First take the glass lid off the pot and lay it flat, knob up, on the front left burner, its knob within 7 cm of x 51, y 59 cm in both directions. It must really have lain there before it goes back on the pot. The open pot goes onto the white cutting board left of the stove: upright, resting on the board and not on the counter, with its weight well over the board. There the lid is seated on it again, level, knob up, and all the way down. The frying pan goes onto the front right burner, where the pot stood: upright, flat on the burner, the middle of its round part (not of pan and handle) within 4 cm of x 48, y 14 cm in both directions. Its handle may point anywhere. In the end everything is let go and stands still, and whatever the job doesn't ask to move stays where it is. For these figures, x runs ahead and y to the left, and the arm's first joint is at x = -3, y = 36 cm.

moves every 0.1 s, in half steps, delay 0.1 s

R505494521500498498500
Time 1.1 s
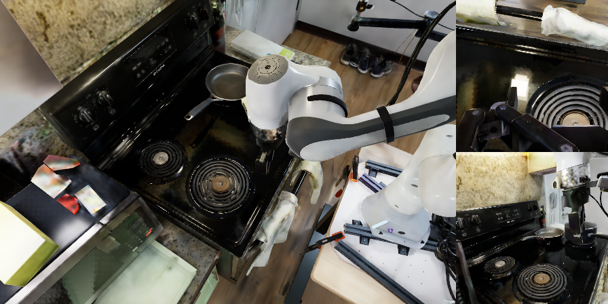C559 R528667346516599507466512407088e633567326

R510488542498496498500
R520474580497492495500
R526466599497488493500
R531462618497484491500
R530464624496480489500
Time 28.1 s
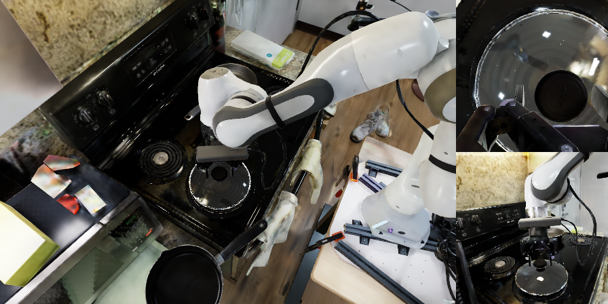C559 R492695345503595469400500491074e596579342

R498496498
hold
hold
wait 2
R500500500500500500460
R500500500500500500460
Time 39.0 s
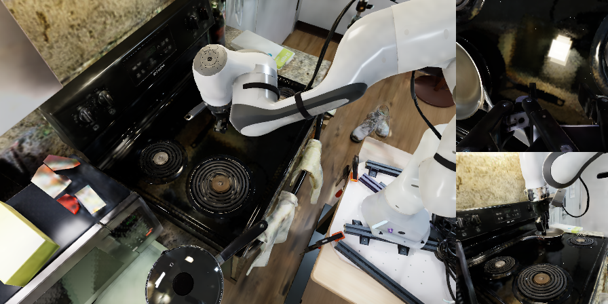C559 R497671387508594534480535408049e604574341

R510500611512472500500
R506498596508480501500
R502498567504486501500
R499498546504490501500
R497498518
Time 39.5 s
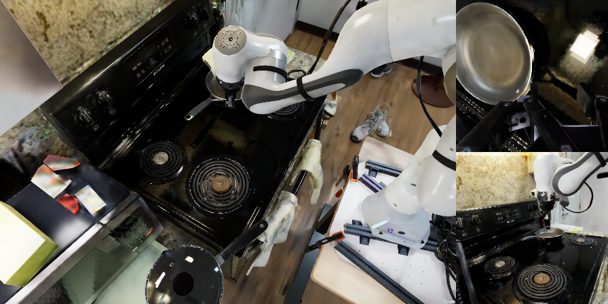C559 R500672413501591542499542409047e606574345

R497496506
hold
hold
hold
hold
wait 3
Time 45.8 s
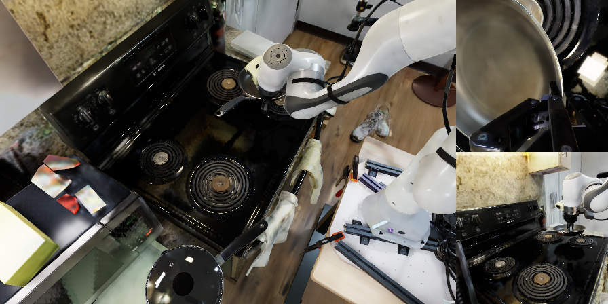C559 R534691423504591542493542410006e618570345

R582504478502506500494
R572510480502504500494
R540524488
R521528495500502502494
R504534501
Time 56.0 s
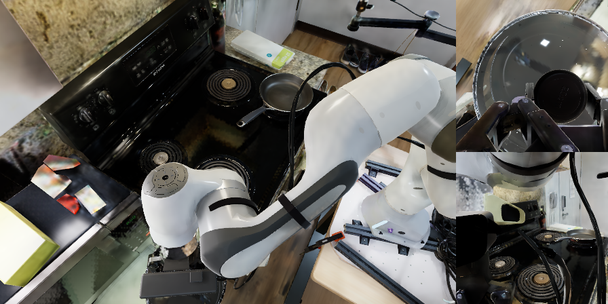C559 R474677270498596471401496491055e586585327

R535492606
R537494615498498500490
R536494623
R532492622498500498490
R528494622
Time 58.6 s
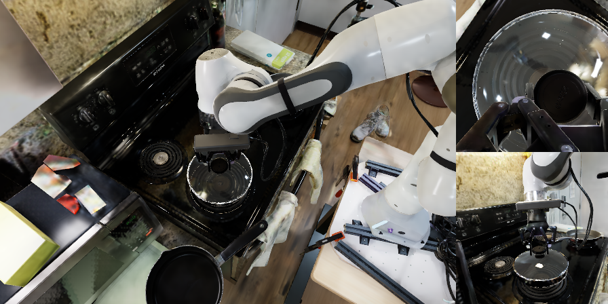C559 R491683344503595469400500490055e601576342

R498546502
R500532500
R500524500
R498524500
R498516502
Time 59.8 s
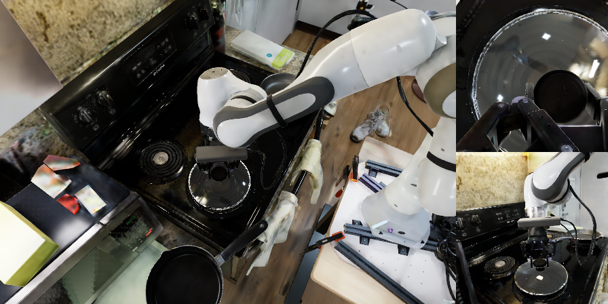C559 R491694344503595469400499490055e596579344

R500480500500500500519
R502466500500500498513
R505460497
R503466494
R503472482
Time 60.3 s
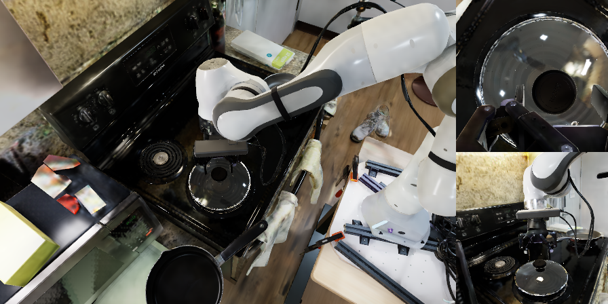C559 R491687344503595470400499490074e599577343

R500468472498500500500
R503474440496500499495
R506486420496500501495
R510502392496500501490
R512506382496500501494
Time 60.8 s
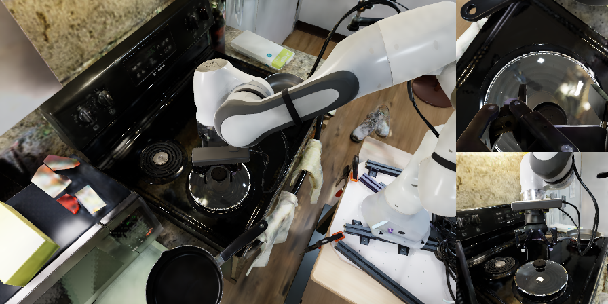C559 R491680328502594467401498489068e602575338

R511506374494500501489
R508506376493500503494
R510508378493500503489
R510508378496500501494
R508506394496502501490
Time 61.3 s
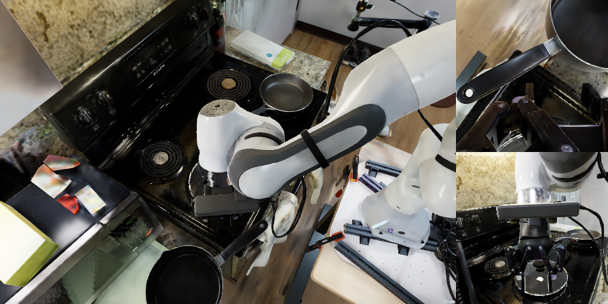C559 R494680298501593463401496488053e604573333

R505506410498502502495
R503508440498500500495
R503508454
R499506482
R499506494
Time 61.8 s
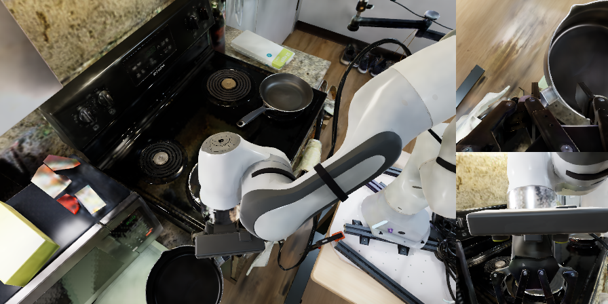C559 R495680280500592461401495488044e603574329

R500506500
R500506500
R500506500
R500506500
hold
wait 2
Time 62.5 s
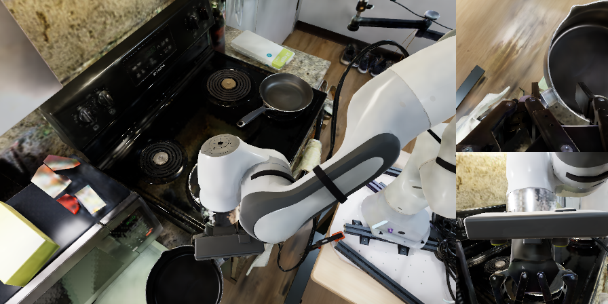C559 R495681279500592461401496488044e602574329

hold
R499520492
R500542484
R499576469500500502494
R497594463500500502494
R497588463500500500492
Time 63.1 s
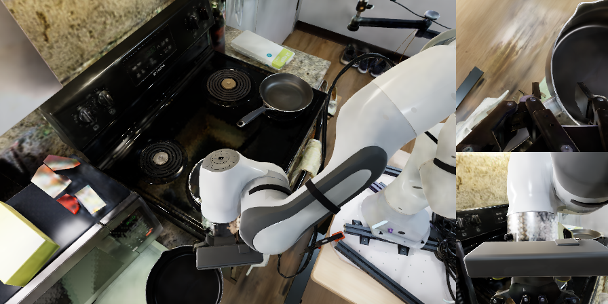C559 R495692275500592461401495488040e598577329

R497574469
R497548479
R499540482
R499522492
R498508498
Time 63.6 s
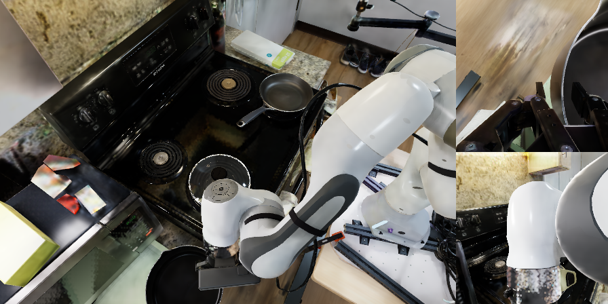C559 R495707269501592461401496488035e588582328

R497496504
hold
hold
hold
hold
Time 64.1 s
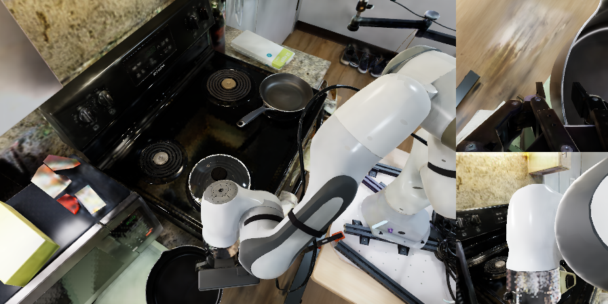C559 R495708269500592461401496489035e588583328

hold
hold
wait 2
R500500500500500500465
R500500500500500500465
R500500500500500500467
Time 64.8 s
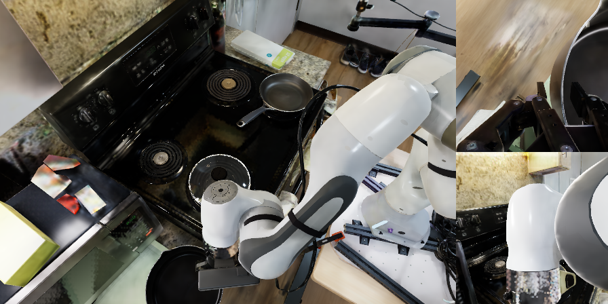C559 R495708269500592461401496488023e588583328

R500500500500500500477
R500500500500500500486
R500500500500500500493
R500500500500500502495
R500500500500500502495
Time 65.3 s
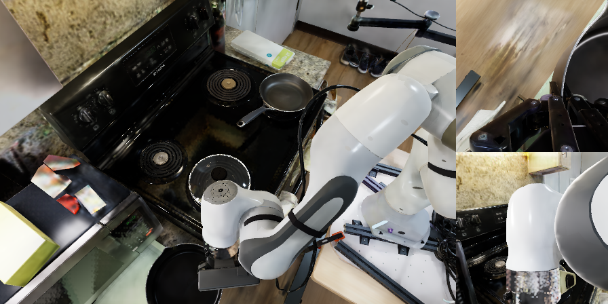C559 R495708269501592461401496488005e588583328

R500500500500500502495
hold
hold
hold
hold
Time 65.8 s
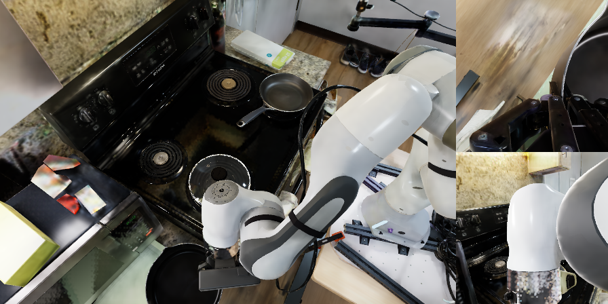C559 R495707269500592461401495488005e589582328

R498478500499500496495
R498456502499500494495
R494434501497500493495
R492428497497500493495
R499460496
R496486497
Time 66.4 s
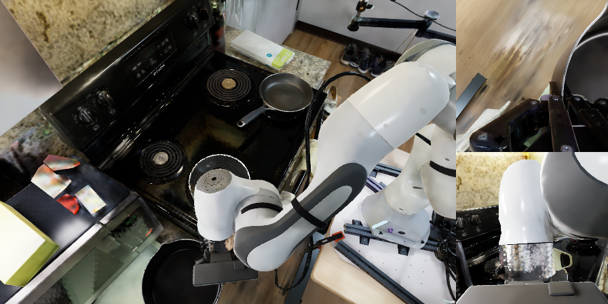C559 R495697269504591460401500488005e591580329

R496498497
R494496497
R494492497
R498494500
hold
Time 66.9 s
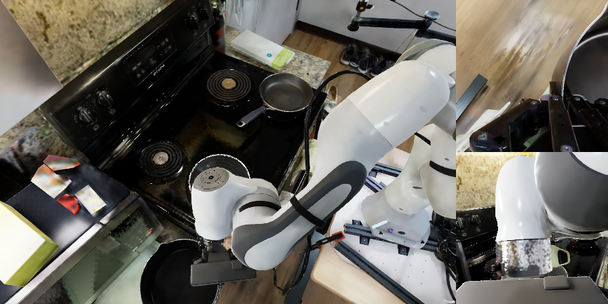C559 R494697269505591459401500488005e591580329

hold
hold
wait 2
R481500495
R461500492
R431502486500498500495
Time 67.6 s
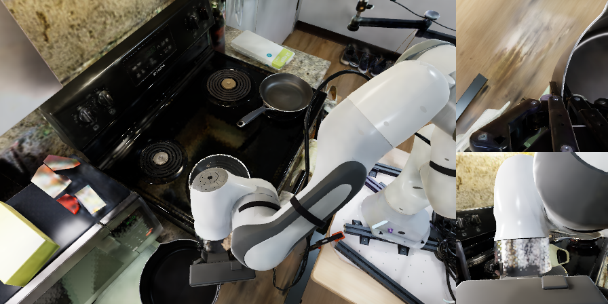C559 R491696268504591460401500488005e589583328

R418502484500496500495
R418504484
R425506485500496498495
R455520491
R475532494
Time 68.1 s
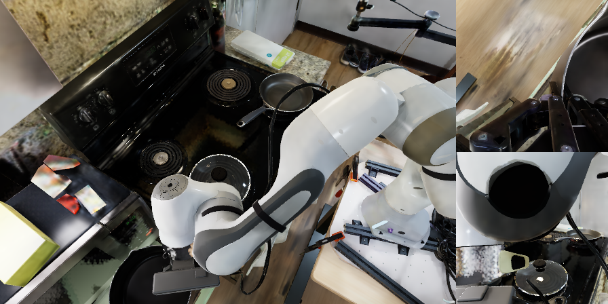C559 R475697265506591460401500486005e577592328

R494538499
R498534500
R498526500
R500522500
R498512500
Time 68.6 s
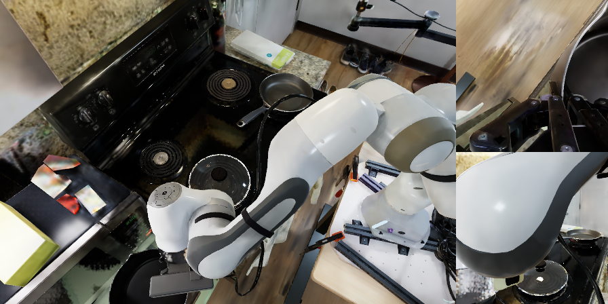C559 R473706265506591460401501486005e573597327

R498506500
hold
hold
hold
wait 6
R500500500500500500530
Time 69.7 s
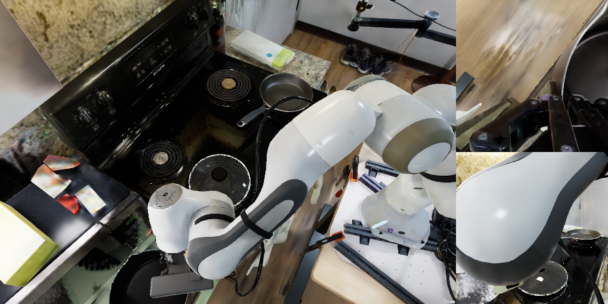C559 R473706265506591460401500485005e573598327

R500502500500500500530
R501480508500500500529
R505464519500500498520
R501424536500500500514
R499406544500500498505
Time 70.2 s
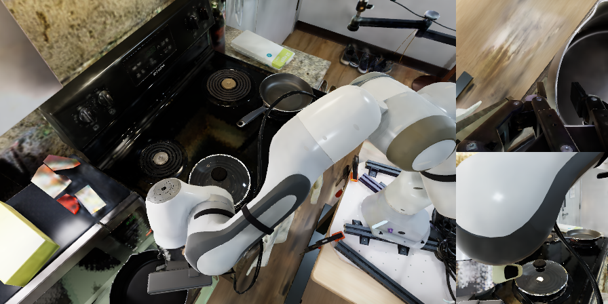C559 R472700267505592460401499486034e574595328

R501406549502500498508
R503418549502500498506
R517440577504502499512
R527452605506502499508
R540470627506502501513
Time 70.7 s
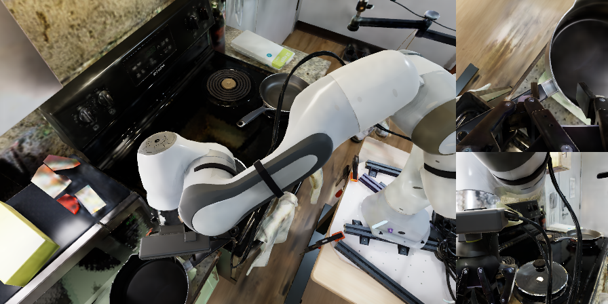C559 R472678283505593462401500487048e583586332

R546482626504502501507
R548492626504502499512
R545490630504502499507
R544488628504502501513
R548490628504502501507
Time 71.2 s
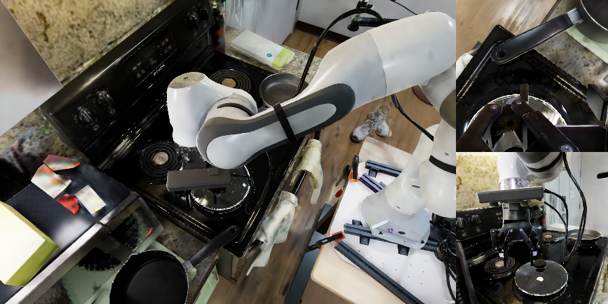C559 R482672317503594466401500489067e596578338

R544492614504500499511
R538492601504500499505
R526496571502500498507
R521500552
R511502520
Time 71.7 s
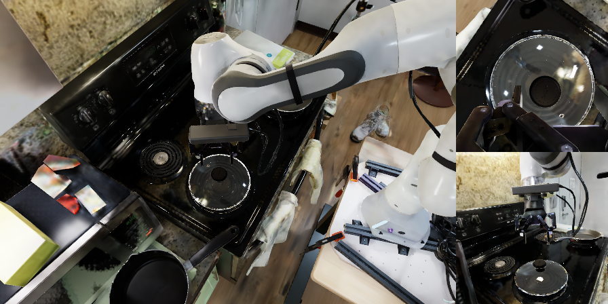C559 R491669343503595469400500491080e603575341

R505502505
R503502496
R502504498
R504504501
R502504500
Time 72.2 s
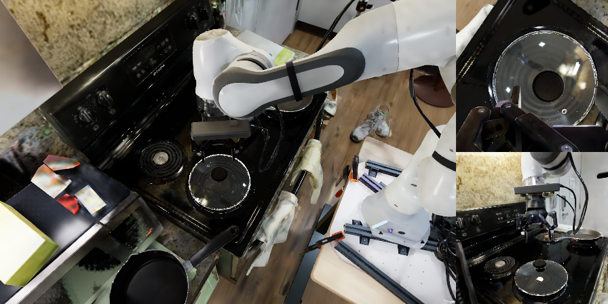C559 R491669344503595469400500490081e603574341

hold
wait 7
R500520500
R500540500
R498572500
R498588500
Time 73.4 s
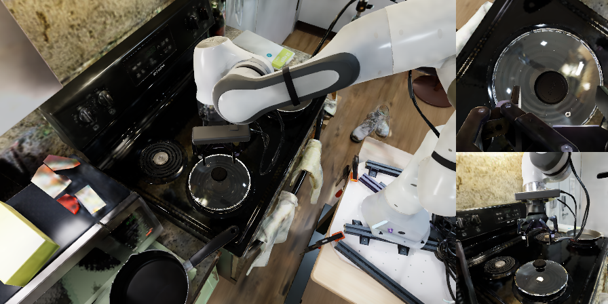C559 R492677344504595469400501490081e601576342

R498584500502500502494
R498572500502500502494
R500548500500500500494
R500538500
R498518502
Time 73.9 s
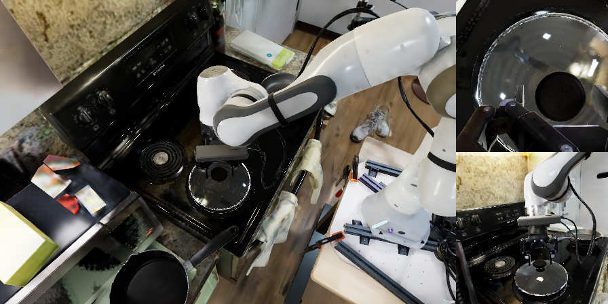C559 R492694344504595469400501491073e596578344

R500504502
R500496500
hold
hold
hold
R502500500500500502460
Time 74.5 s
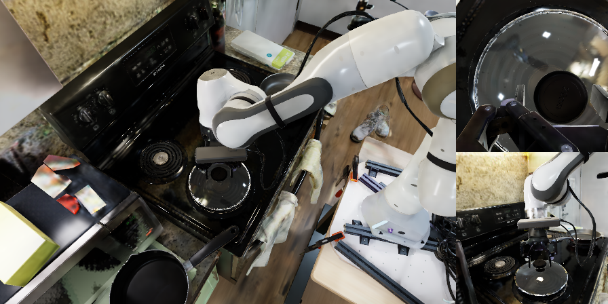C559 R491695344503595469400500491073e595579344

R502500500500500502460
R500500500500500500460
R500498500500500500460
R500500500500500500460
R500500500500500500460
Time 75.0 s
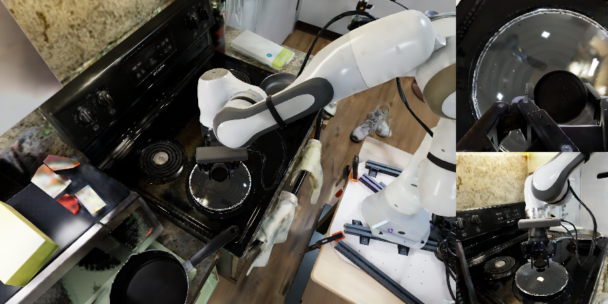C559 R491695344503595469400500490055e596579344

R500500500500500500460
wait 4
R500480500
R500458500
R500418500
R500394500
R496400483
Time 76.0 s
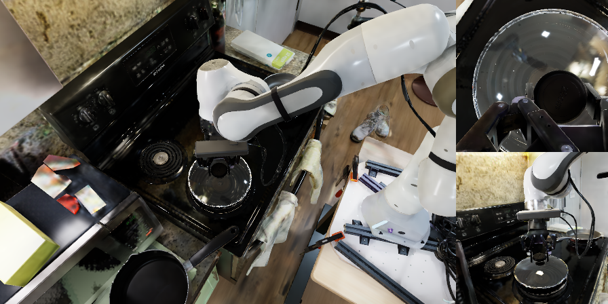C559 R491685344503595469400500491055e599577343

R493418469
R483450435500504500490
R478466414502506500490
R472486389500508500490
R468494378500510500490
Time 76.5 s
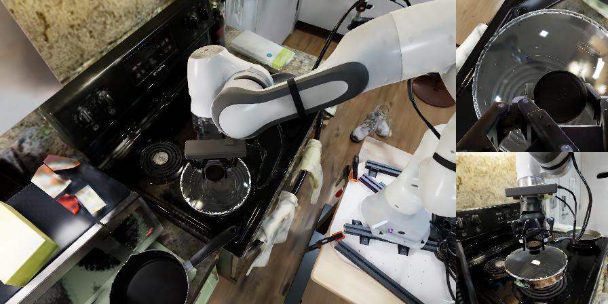C559 R488670329502595469400500493055e602575338

R462496377500510500490
R458496376500512502490
R449494383500512502490
R442496386500512502490
R427496390502514500490
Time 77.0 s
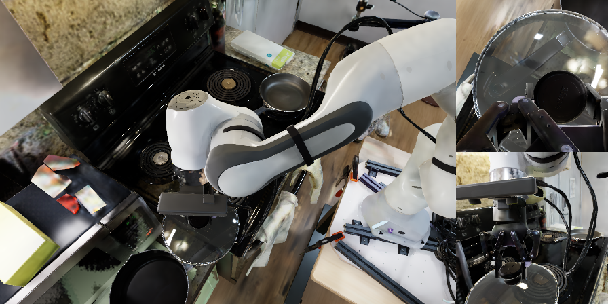C559 R479670297499595469400500503055e595579333

R421494393502514500490
R412494402500510500490
R408494409500510500490
R412494424500508500490
R422494430500506500490
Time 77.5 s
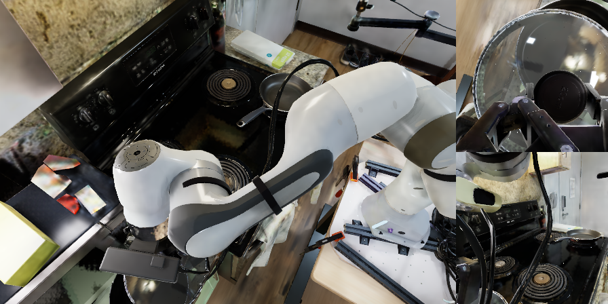C559 R456672269495595470401500515055e576595325

R445490451
R458490469
R482490487
R493490495
R500492502
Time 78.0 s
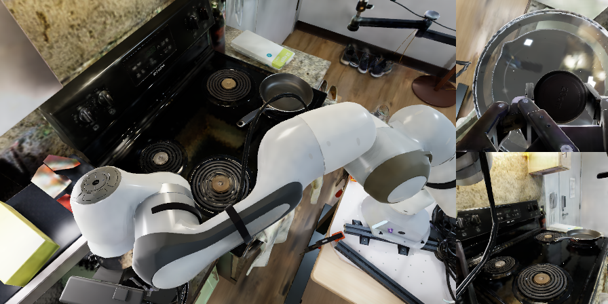C559 R448672262495595470401500516055e566609318

R500492500
R500492500
R500494500
R500494500
hold
hold
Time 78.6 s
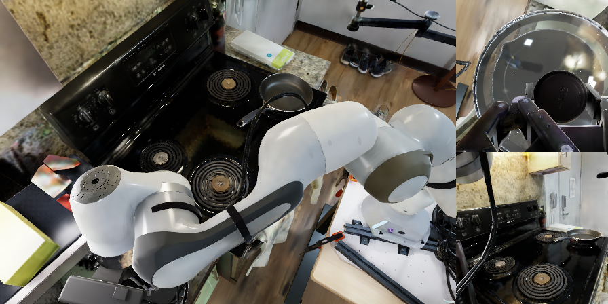C559 R448671262495595470401500516055e566609318

hold
R500506500
R498514502
R496522501
R494522501
R496520499
R496518501
R496518501
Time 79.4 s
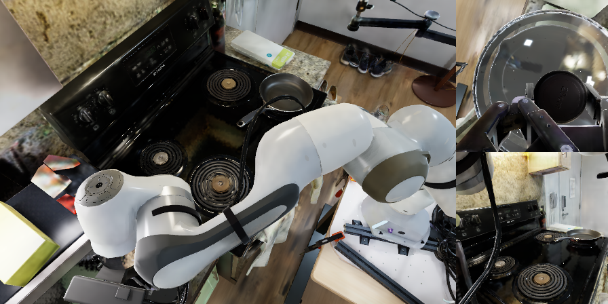C559 R447676262495595470401500516055e566609319

R498518502
R498518500
R498518498
R498518500
R498518500
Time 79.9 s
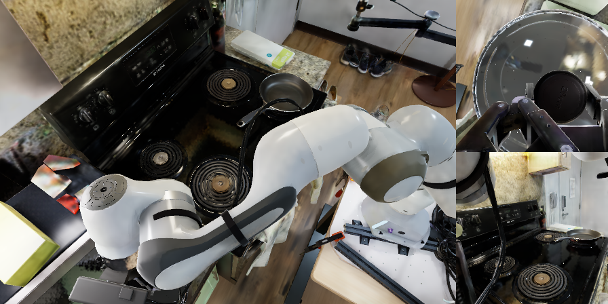C559 R447680262495595470401500516055e565610319

R498518500
R498516500
R498518500
R498518500
R498518500
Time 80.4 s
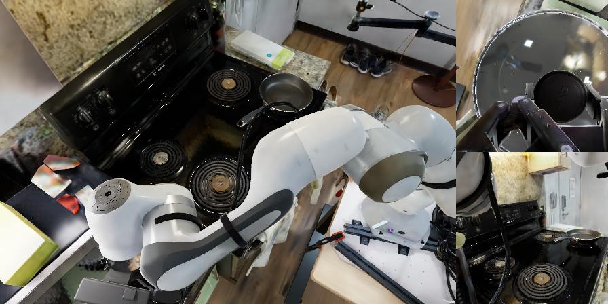C559 R447685263495595470401500516055e565610319

R496518499
R496518499
R498518500
R498512500
R498510500
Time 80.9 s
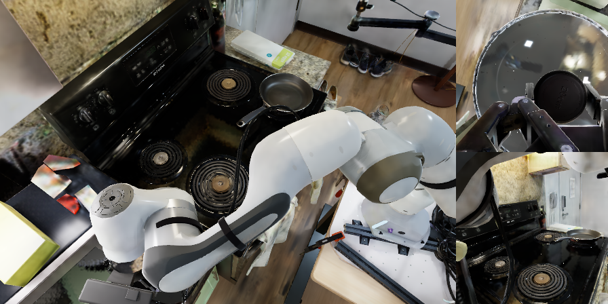C559 R447689262495595470401500516055e564611319

R498512500
R498512500
R498508500
R500506500
R500506500
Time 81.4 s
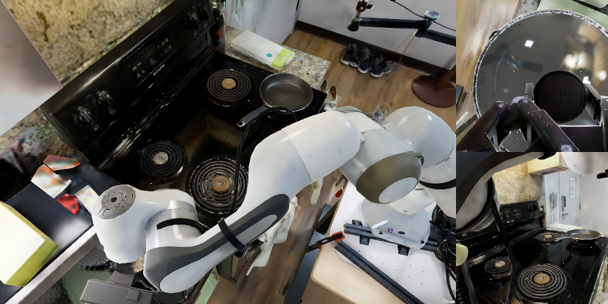C559 R447690262495595469401500516055e564612319

R500506500
R500506500
R500506500
R500506500
R500506500
R500504500500502500518
R502504500500502500518
R502486500502500500518
R500464500502500500513
R502450502502500500505
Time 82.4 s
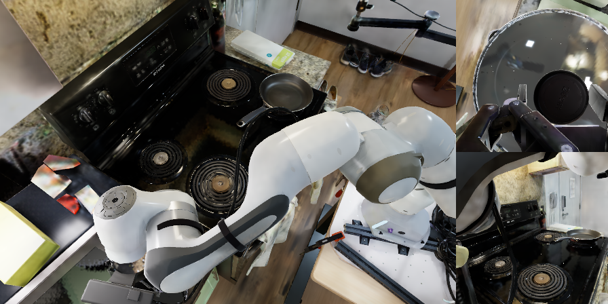C559 R447689262495595469401500516071e565611319

R501458504
R505458507
R513448510
R520430513500500498505
R522424515500500498505
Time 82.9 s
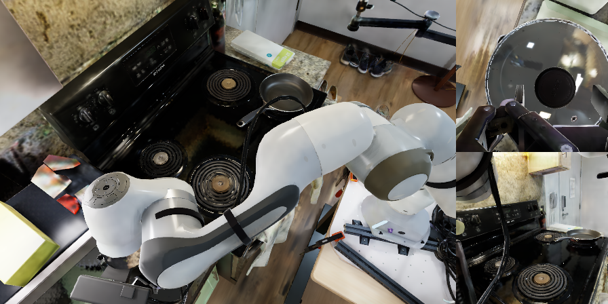C559 R448677264495595470401499516075e567607319

R516440513500500500506
R511456508
R508484503
R504494501
hold
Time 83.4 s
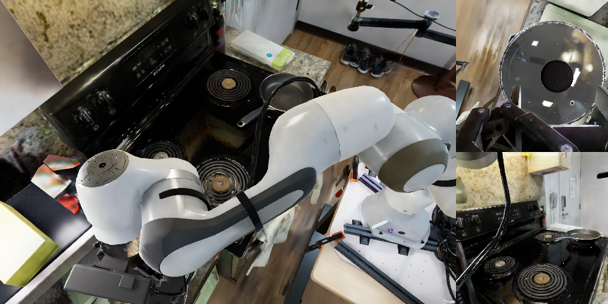C559 R451666266495595470401500516081e570602321

hold
hold
hold
hold
hold
hold
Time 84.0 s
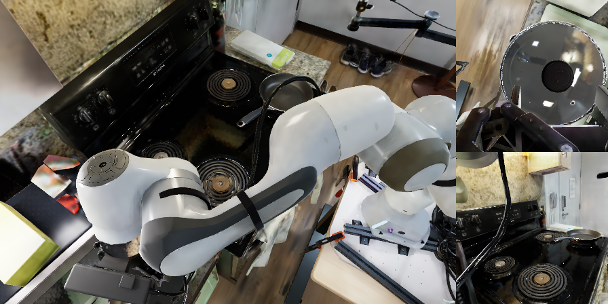C559 R451665266495595470401500516081e570602321

hold
hold
hold
hold
hold
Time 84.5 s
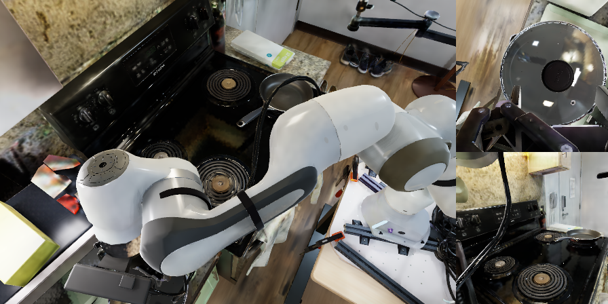C559 R451665266495595470401500516081e570601321

hold
hold
hold
hold
hold
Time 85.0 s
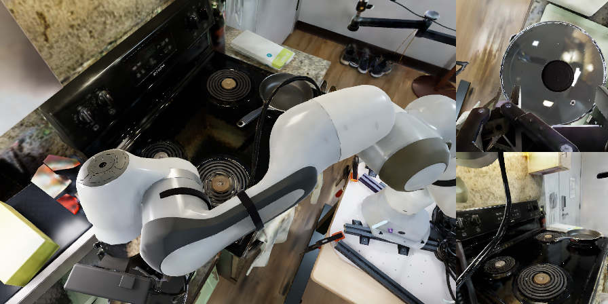C559 R451665266495595470401500516081e570601321

done
